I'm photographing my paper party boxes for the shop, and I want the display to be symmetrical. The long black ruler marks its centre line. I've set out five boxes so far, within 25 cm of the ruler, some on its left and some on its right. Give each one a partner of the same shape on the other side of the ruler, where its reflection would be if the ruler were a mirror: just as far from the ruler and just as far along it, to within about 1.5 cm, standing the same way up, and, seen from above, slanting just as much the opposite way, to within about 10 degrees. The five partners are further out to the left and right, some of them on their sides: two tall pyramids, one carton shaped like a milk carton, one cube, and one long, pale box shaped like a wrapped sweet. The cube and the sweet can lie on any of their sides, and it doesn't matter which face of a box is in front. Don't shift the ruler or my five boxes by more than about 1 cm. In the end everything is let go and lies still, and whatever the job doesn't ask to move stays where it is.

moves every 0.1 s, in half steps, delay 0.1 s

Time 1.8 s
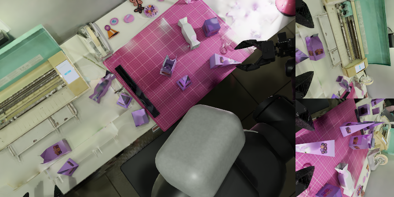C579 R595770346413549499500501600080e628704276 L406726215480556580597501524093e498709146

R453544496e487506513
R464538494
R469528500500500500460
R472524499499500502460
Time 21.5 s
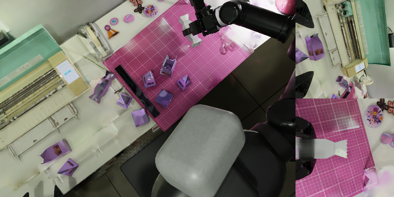C579 R549773383487594531591499541038e616672320 L406726215480556580597501524093e498709146

hold
hold
R485492498500496500490
R469488497
R442490499500480500490
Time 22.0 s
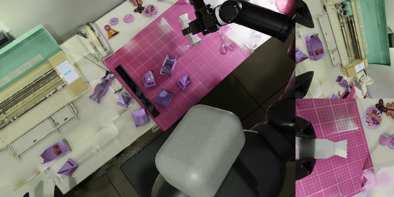C579 R547772382486594531591499542037e615672321 L406726215480556580597501524093e498709146

R424494497499464502490
R413494499502452501490
R409494497504444500490
R405494489503440499490
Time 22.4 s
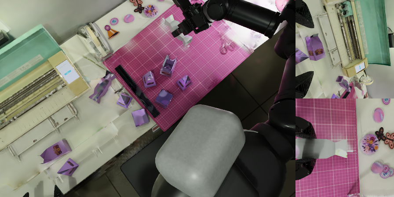C579 R532771381478594526575499567037e605673324 L406726215480556580597501524093e498709146

R409496483503438499490
R412496470503438499490
R419498460503438499490
R422498448503438499490
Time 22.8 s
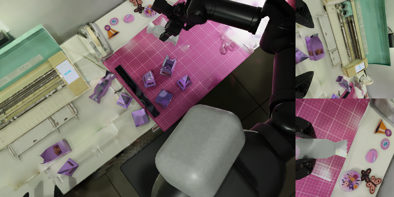C579 R514771376469594515538498593037e594671328 L406726215480556580597501524093e498709146

R428500438501436498490
R438500430501436498490
R443500429503438499490
R453504432503450499490
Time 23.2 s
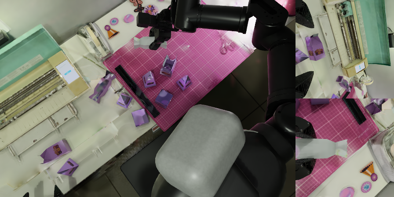C579 R500771364465594501493497600037e586669330 L406726215480556580597501524093e498709146

R457508437501460498490
R468522454500476500490
R475534468500488500490
R494540487
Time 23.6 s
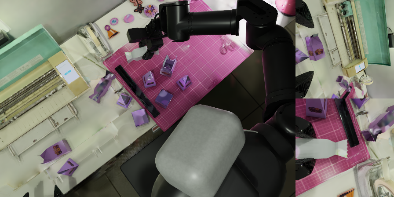C579 R491773353466594493469496595037e581669330 L406726215480556580597501524093e498709146

R496536491
R501530498
R501526498
R500516500500500500531
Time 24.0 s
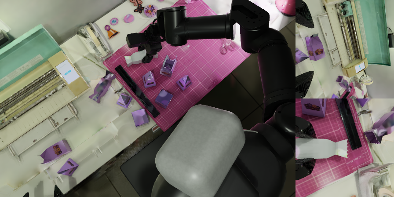C579 R490779351467594493468496595037e578673328 L406726215480556580597501524093e498709146

R501510498500500500531
R500504500500500500528
R500504500500500500513
hold
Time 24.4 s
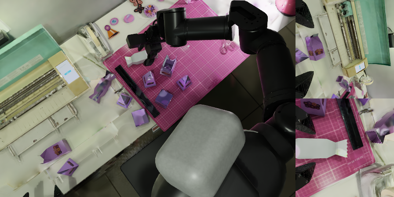C579 R491781352467594493468496595066e578673328 L406726215480556580597501524093e498709146

hold
hold
R506482499 L501514503494508501495
R513462501 L501528506489516502495
R526422507 L503538507477530502489
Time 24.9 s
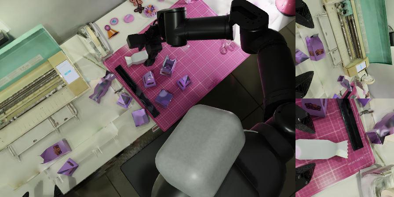C579 R492779351467594493468496595068e579672329 L405728216482558580598503520091e496708144

R535396505 L504542505469540504491e419450441
R540376504 L503546507464548505486e400440441
R544370497 L504552505459552505490
R555372495 L506550506459554505490
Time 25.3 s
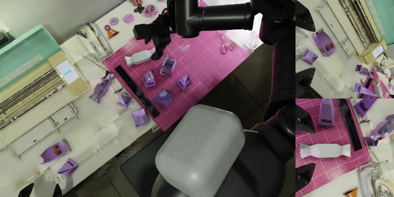C579 R500759352467594492468497595068e592661331 L406736217501574567599507490078e481699136

R562380492 L506550506461554506494
R586406491 L504548505461552506500
R605428488 L502546504462548504500
R626460488 L501540506473536505500
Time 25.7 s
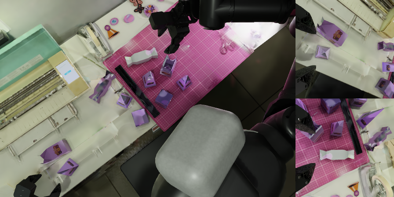C579 R516738350467594492468496595068e610651327 L406745218518590541588504453071e460688134

R631480484 L501538506482524503500
R635498481 L502524501490512501500
R633504480 L500506500e486484500
R629512480 Le493488496
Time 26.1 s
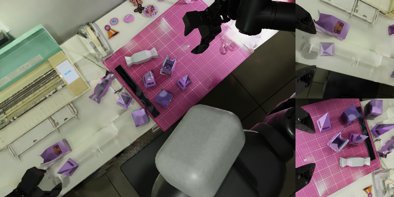C579 R542734348466594493468495595068e633648313 L407751219521594527580499440071e450683136

R621516482
R591516484
R564514488
R529508492
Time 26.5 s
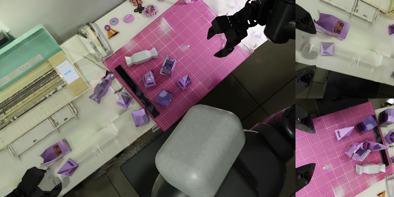C579 R563737345466594493468496595068e646647298 L407751219521594527580499440071e449682136

R512504496
hold
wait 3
L505522508
L510542514
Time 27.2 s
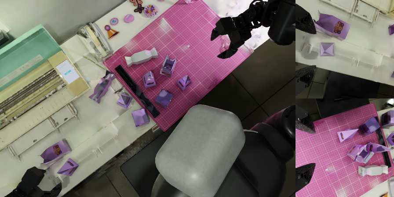C579 R566738344467594493468496595068e647647296 L407751219521594527580500440071e449682136

L518562516
L519570519
L518562516
L516550512
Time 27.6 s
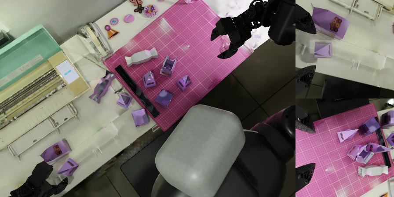C579 R566738344467594493468496595068e647647296 L409763223521594527580500440071e448684138

L511538512500500500460
L510534511500500500460
L506520506501500498460
L504508500501500498460
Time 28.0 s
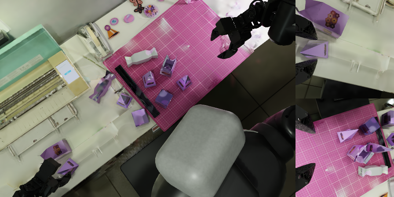C579 R566738344467594493468496595068e647647296 L411770225521594527580500440039e448686140

L500502500500500500466
L500502500500500500467
L502484501500500500466
L502466501
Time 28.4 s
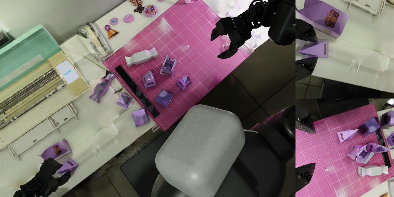C579 R566738344467594493468496595068e647647296 L411770225521594527580500440034e448686140

L500456500
L498456499
L500474500
L499490502
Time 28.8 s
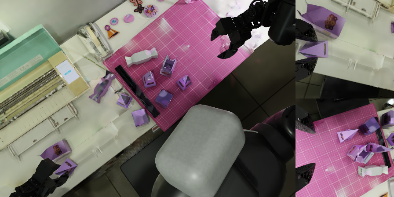C579 R566738344467594493468496595068e647647296 L411763225521594528580500440034e448684139

hold
hold
L516494501
L534488503
L566492508500508500490
